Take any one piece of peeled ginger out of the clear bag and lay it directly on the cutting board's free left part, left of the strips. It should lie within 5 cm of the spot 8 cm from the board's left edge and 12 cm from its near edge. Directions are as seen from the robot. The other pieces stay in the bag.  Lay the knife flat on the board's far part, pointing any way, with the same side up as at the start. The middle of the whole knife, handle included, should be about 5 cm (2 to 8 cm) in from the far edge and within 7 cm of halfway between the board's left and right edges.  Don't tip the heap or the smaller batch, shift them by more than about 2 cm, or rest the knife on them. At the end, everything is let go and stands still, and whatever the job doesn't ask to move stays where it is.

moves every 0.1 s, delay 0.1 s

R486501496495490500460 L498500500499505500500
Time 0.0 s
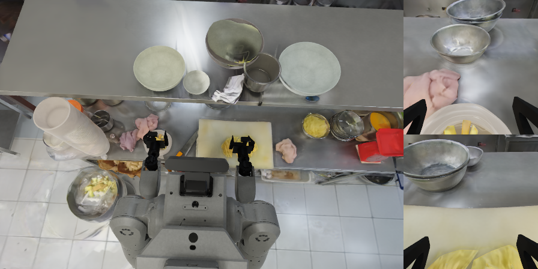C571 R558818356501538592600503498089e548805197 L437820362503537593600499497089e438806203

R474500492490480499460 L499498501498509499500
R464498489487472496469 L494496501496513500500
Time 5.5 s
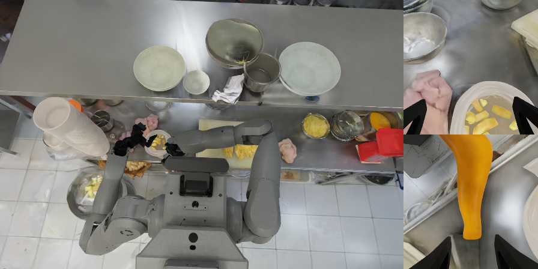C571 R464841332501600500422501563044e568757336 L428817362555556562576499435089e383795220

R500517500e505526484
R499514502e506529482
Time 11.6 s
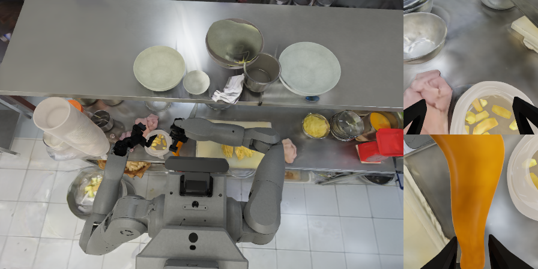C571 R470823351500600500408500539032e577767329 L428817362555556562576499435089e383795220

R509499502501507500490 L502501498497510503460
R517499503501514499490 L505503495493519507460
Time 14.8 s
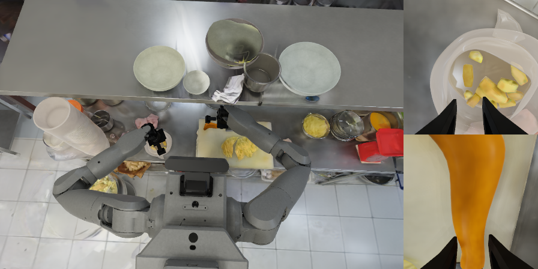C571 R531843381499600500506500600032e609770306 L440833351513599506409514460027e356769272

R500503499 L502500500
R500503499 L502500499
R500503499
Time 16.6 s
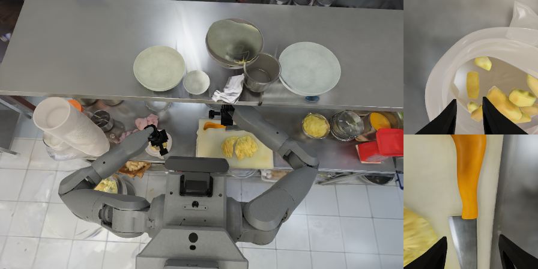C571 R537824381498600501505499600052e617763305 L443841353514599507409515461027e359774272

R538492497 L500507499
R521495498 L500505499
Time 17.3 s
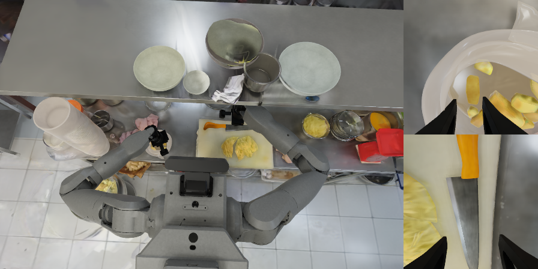C571 R550823380499600500507500600052e624760300 L443843353514599507409515461027e360775272

hold
hold
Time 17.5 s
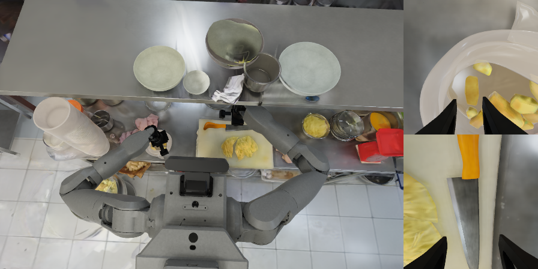C571 R550823380499600500506500600052e624760300 L443844353513599507409515460027e360775272

hold
L501505499
L502508499
L502510498500501500500
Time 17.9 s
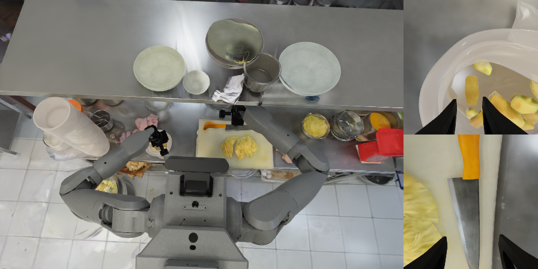C571 R550823380499600500506500600052e624760300 L443844353513599507409515461027e360775272

L503509498
L502508499
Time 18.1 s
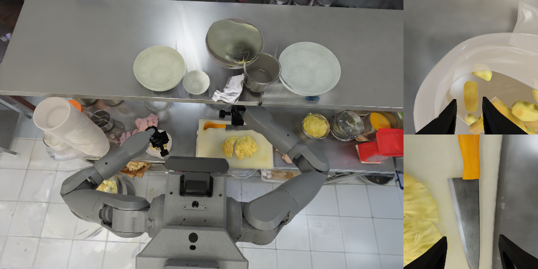C571 R550823380499600500506500600052e624760300 L443846352513599507409515461027e361776272

L502508500
L502508500
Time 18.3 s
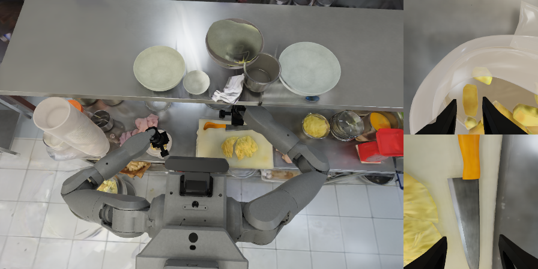C571 R550823380499600500506500600052e624760300 L443848352513599507409515461027e361776271

L502506499
L502502499
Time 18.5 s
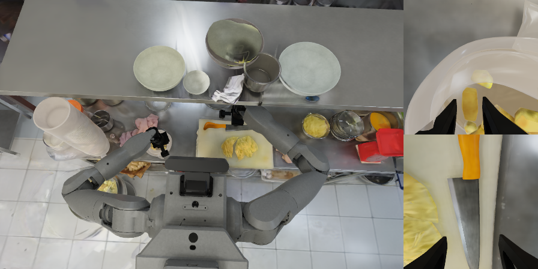C571 R550823380499600500506500600052e624760300 L443849352513599507409515461027e361777271

hold
hold
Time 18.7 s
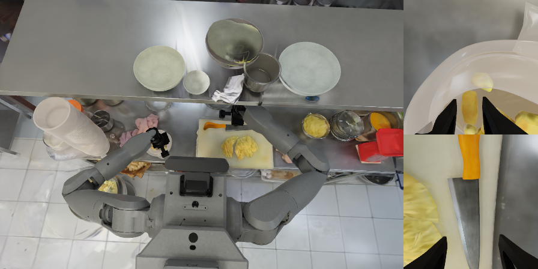C571 R550823380499600500506500600052e624760300 L443850352513599507409515461027e362777271

hold
L501500501501500500473
L501500501501500500473
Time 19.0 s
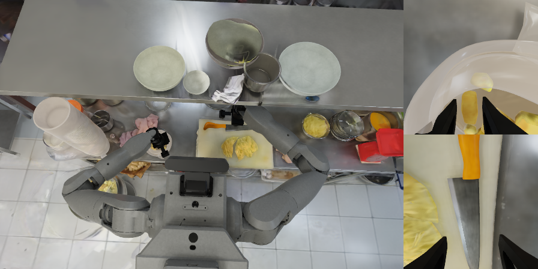C571 R550823380499600500506500600052e624760300 L443850352513599507409515461021e362777271

L501500500500500500485
L500500499500500500485
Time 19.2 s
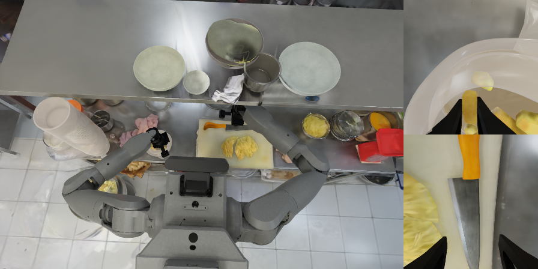C571 R550823380499600500506500600052e624760300 L443850352513599507409515462015e362777271

L500500500500500500485
L499481500
L498461499
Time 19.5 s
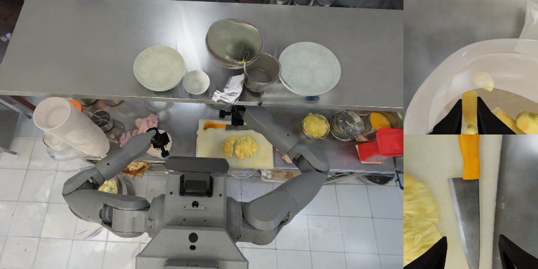C571 R550823380499600500506500600052e624760300 L444849352513599507409515462015e361777271

L499447500
L492444506
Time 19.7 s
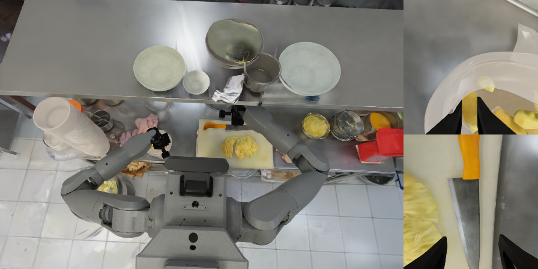C571 R550823380499600500506500600052e624760300 L446842349514599505409515462015e360775271

L493465505
L496487502
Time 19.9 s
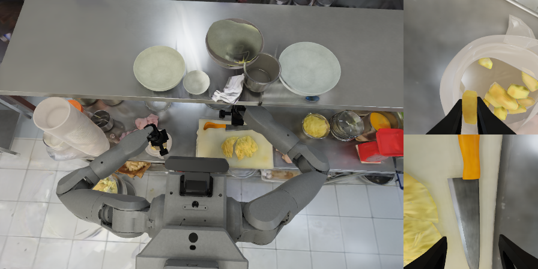C571 R550823380499600500506500600052e624760300 L444832351514599507409515462015e358772273

L498500500
L499502499
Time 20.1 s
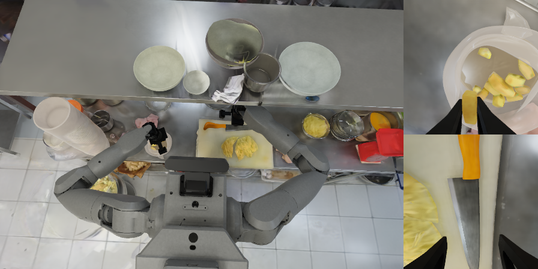C571 R550823380499600500506500600052e624760300 L443830352513599508409515462015e357770273

hold
hold
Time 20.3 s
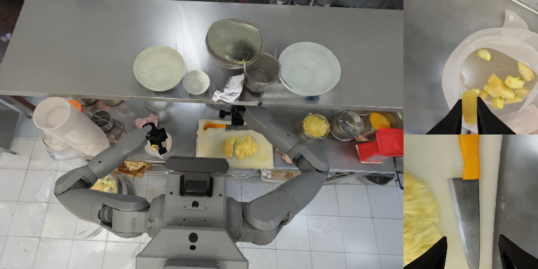C571 R550823380499600500506500600052e624760300 L443830352513599507409515462015e357770273

hold
L519500500
L539500499
L564500497
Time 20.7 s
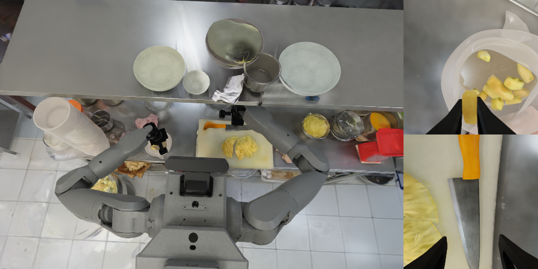C571 R550823380499600500506500600052e624760300 L445831351511599506409513461015e359772274

L576495500501501497490
L577493501
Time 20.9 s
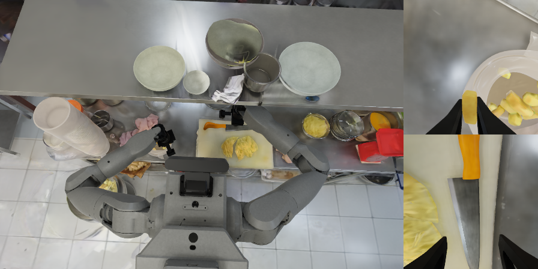C571 R550823380499600500506500600052e624760300 L457832349512599506409513461015e366779277

L579494502
L582495501e554527537
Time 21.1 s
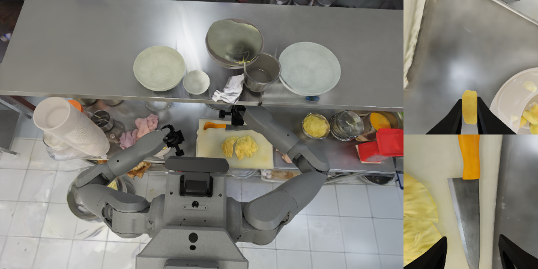C571 R550823380499600500506500600052e624760300 L469831348512599506409514461015e374786281

L585496500e557522541
L583493502e557517541
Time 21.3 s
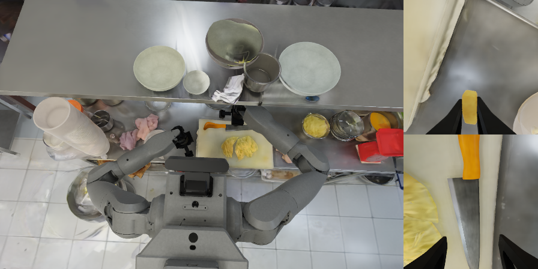C571 R550823380499600500506500600052e624760300 L482833346512599505409513461015e384791286

L578492504502501498490e558514537
L565501505e549510529
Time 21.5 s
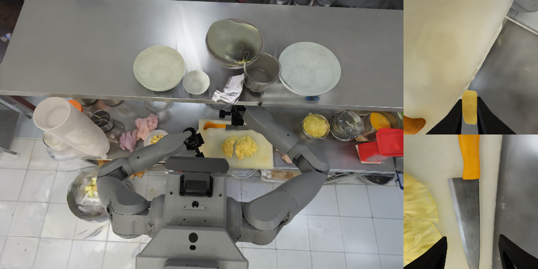C571 R550823380499600500506500600052e624760300 L496833345513599505409514461015e394794293

L555509503
L532519502
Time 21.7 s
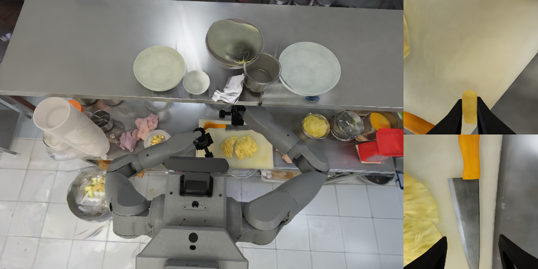C571 R550823380499600500506500600052e624760300 L508833345514599506409515462015e403796297

L516524501e509500506
L502522501e498496506
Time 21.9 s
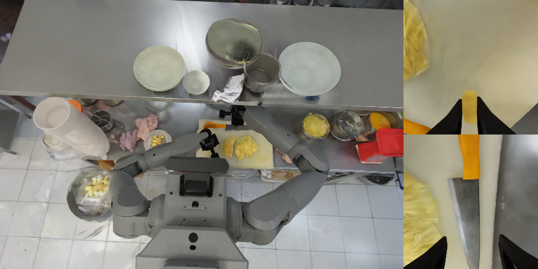C571 R550823380499600500506500600052e624760300 L515837345515599506409516462015e408797298

L497517502
L497504507
